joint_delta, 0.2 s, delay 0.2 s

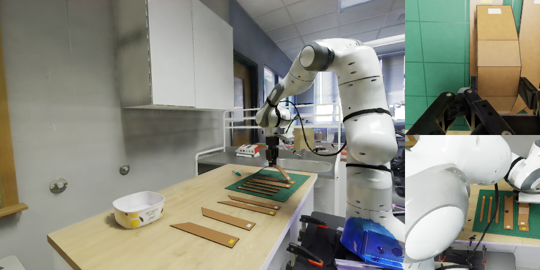R joints 2 8 -43 -129 7 134 -43, 404 -342 96, -1 1 -100, 5 100 1, 51. Camera 49 797 362, 60 -80 -7, -80 -60 -4

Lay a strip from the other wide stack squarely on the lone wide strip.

R473576526497580565442460
